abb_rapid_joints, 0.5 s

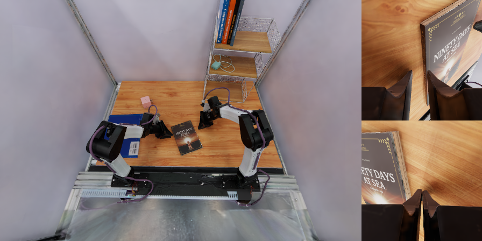R joints 19 112 69 -28 -28 15, 336 -100 21, 14 54 -83, 21 -84 -51, 0. L joints -17 98 37 7 33 -46, 278 97 18, 31 -67 -68, 18 -66 73, 16. Camera -114 11 864, 51 2 -86, 2 -100 -1
T_ROB_R: MoveAbsJ [19.3,112.0,69.1,-27.8,-27.9,14.9], vmax, fine, tool0;
T_ROB_R: g_MoveTo 0.0;
T_ROB_L: MoveAbsJ [-17.4,98.0,36.5,7.0,32.7,-46.1], vmax, fine, tool0;
T_ROB_L: g_MoveTo 16.1;

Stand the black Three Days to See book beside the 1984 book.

T_ROB_R: MoveAbsJ [19.7,113.0,66.5,-24.0,-26.5,16.7], vmax, fine, tool0;
T_ROB_L: MoveAbsJ [-20.1,102.1,39.8,10.0,31.3,-47.5], vmax, fine, tool0;
T_ROB_L: g_MoveTo 15.5;
